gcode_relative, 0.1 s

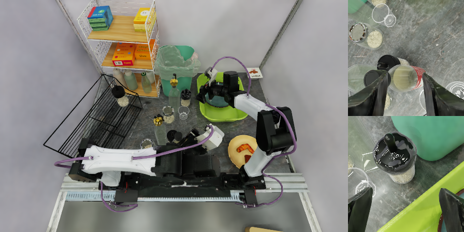R 447 -110 151, 52 76 -38, 81 -59 -8, 76. L 114 -42 279, 80 -34 -49, -54 -76 -36, 39. Camera -114 17 859, 50 2 -86, 0 -100 -2

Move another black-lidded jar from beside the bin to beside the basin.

T1 G91 G1 X1.0 Y2.3 Z0.9 A-0.2 B-1.2 C1.1 S76.1
T2 G91 G1 X0.0 Y0.0 Z0.0 A0.0 B0.0 C0.0 S40.4
